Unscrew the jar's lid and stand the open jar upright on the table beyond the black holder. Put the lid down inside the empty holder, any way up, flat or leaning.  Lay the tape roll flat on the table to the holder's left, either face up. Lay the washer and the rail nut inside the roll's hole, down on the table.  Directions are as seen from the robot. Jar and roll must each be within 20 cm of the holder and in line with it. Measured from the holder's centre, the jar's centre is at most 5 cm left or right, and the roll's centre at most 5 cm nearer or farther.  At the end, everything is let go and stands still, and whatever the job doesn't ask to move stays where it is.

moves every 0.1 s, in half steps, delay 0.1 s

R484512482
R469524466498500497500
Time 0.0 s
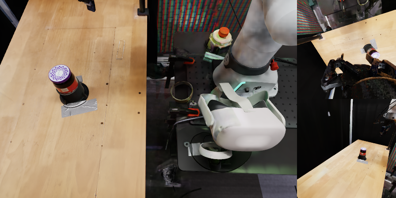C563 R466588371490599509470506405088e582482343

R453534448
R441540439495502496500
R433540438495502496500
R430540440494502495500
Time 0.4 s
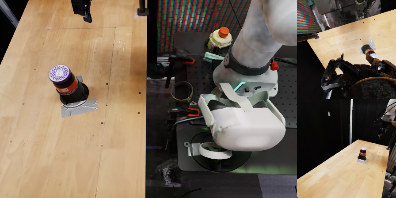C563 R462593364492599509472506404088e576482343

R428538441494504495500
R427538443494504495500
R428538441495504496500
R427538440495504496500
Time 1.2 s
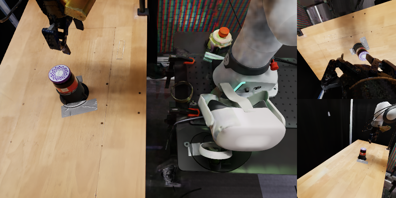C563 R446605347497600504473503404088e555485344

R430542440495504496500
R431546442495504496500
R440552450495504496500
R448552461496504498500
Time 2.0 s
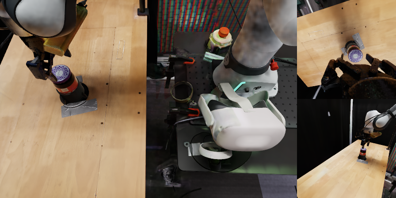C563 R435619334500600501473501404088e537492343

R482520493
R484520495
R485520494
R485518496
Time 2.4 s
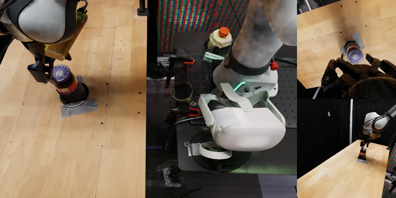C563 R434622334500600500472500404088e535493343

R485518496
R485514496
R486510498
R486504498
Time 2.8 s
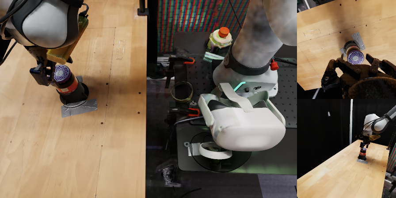C563 R434625334500600500472500404088e533494344

R486500498
R486498498
R487498500
R488500501
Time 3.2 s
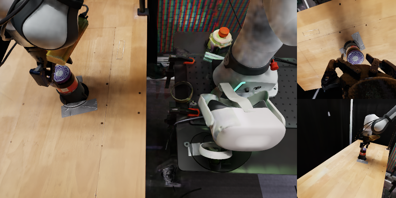C563 R433625333500600500472500404088e533495343

R493500500
R496502501
hold
hold
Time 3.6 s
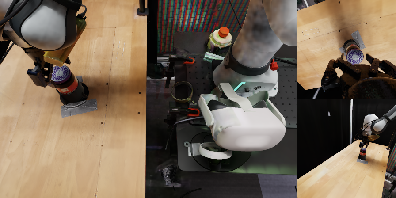C563 R432625333500600501471500404088e532495343

hold
R501498502499500498460
R501498502499500498460
R503498500499500498460
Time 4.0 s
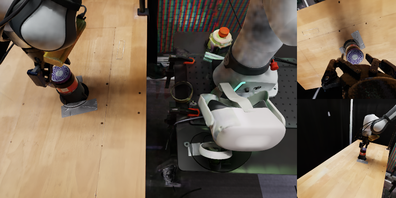C563 R432625333500600501471500404081e532495343

R504500502499500498460
R504500502499500498460
R504500502499500498460
R504500502499500498460
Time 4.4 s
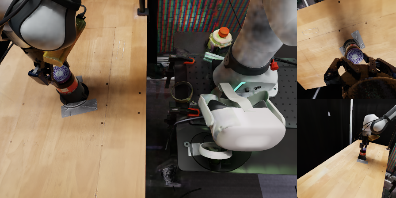C563 R432625333499600501471500404066e532495343

R504500502
R504500502
R504500502
R504500502
R506490501
R504482499
R503462500
R502440499
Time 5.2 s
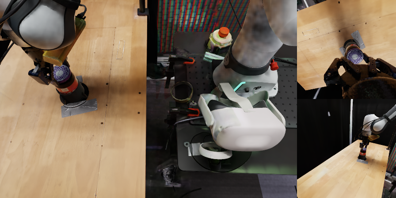C563 R432625333500600500470500405066e532495344

R502408499
R504378499
R504364499
R504360499
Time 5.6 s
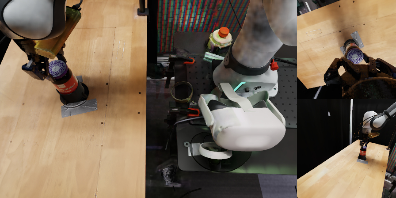C563 R431617334502600500470501405066e534493343

R500378497
R494398499
R467426500
R440446500
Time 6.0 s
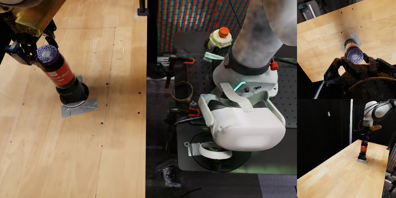C563 R431601334502600501470501405066e540490343

R416468501
R401484502
R392500503
R388506504
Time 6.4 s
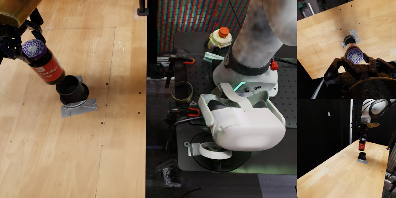C563 R424599335501600500470500405066e536493344

R388512507
R389514509
R397524510505496504490
R404534509505496504490
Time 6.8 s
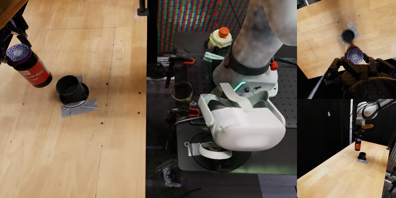C563 R411603335502600498469499405066e525500344

R425548507505496504490
R441558505505496504490
R457560502504496505490
R463554500505496506490
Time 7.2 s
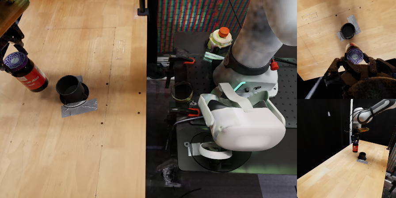C563 R404614336504600498469499405066e516509345

R466536501504496509490
R467524500506494511490
R467514500506494511490
R470504500506496511490
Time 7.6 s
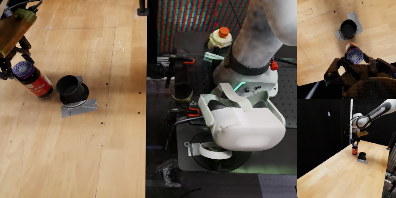C563 R404623336505600498469499405066e512513345

R470500500506496511490
R472498499506496511490
R473498500506496511490
R473504500506496511490
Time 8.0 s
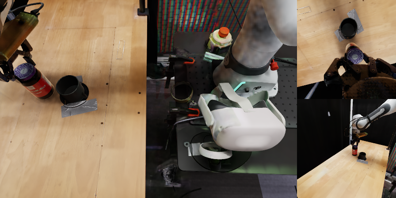C563 R403626336505600498469499405066e511514345

R474508499506496511490
R476512501506496508490
R477516500506496508490
R477520500506496508490
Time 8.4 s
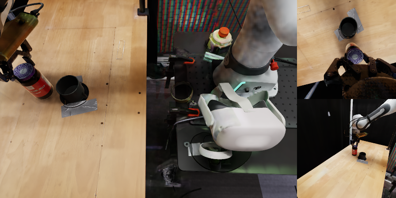C563 R403626336504600498470499405066e511514345

R477520500506496508490
R477520500506496508490
R477520500506496508490
R477520500506496508490
R477520500506496508490
R477520500506496508490
R478520501506496508490
R478520501506496508490
R478520501504480509490
R478520501504462509490
R480520503504450509490
R481520502503444508490
R481518502500440507490
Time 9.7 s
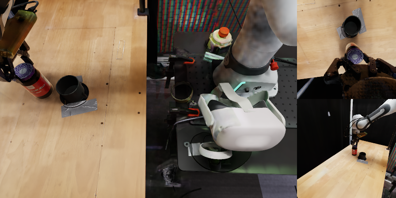C563 R402626336503600499485500401066e511514345

R481518502500440507490
R481518502500440507490
R481518502500440507490
R483518500502438506490
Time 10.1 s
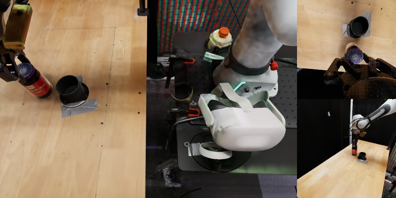C563 R402626337503600499518499402066e511515347

R483518500502438506490
R483518500502438506490
R483518500502440506490
R483518500500440507490
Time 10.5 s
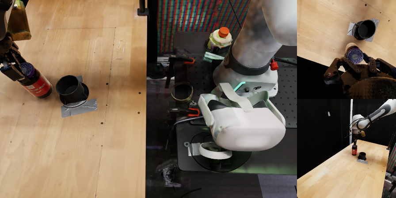C563 R402626337502600500546499411066e511515349

R483518500499440506490
R483518500501438504490
R482518499501438504490
R482518499501438504490
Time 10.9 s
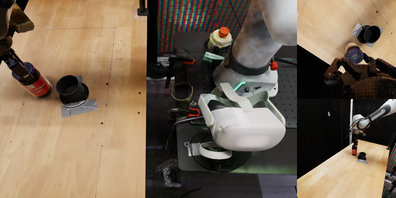C563 R402626338502600499567498426066e511515351

R483518498501440504490
R483518498501440504490
R483518498501440504490
R485518496501438504490
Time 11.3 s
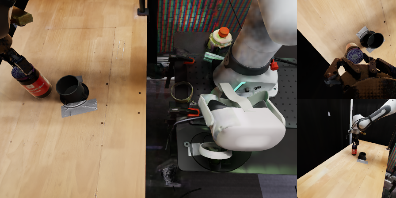C563 R402626338501600499586499448066e511516353

R485518496500438503490
R485518496500438503490
R484518495501440502490
R485510496501456502490
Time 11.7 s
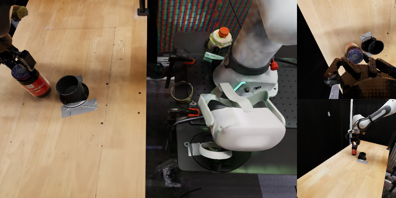C563 R402626339501600499597499476066e511516354

R486502495502472503490
R486490495501484504490
R486480495501490504490
R486462495501494504490
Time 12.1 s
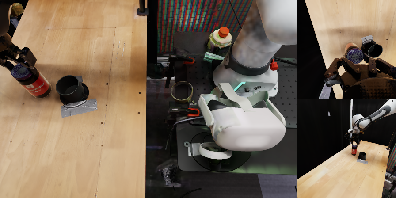C563 R402626339502600499599498488066e510517355

R486446495501494504490
R488452494502496503490
R491462494502496503490
R494476492502496503490
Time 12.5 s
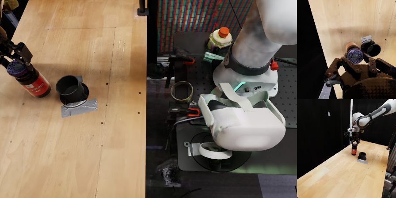C563 R400621339502600499599498489066e511516355

R496486491501496504490
R496490491501496504490
R496490491501496504490
R497490492501496504490
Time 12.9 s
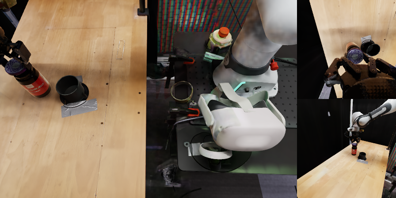C563 R400620339502600499599498489066e511516355

R498492497
R497494500
hold
hold
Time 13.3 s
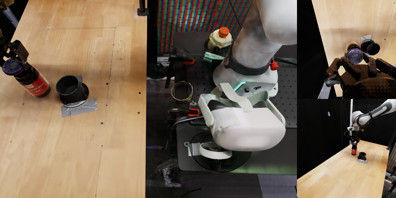C563 R400618338501600499600499490066e511515355

R501504502
R503504500
R503502500
hold
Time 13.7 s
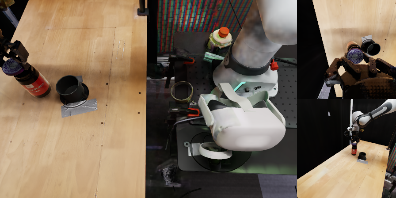C563 R400619338500600499600500491066e512515355

hold
hold
hold
hold
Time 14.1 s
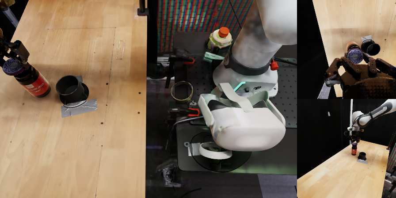C563 R400619338500600499600500491066e512515355

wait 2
R516498501516500498490
R533494500532500496490
R549490498545502496490
R561484494552504493490
R568478497555504494490
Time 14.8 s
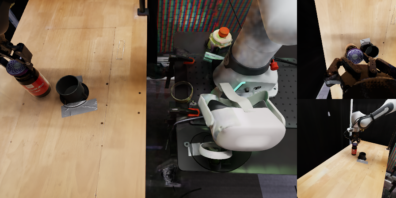C563 R403619338500599513600501493066e513513351

R568474504556506495490
R566478508556506495490
R564482512556506495490
R561488511555506496490
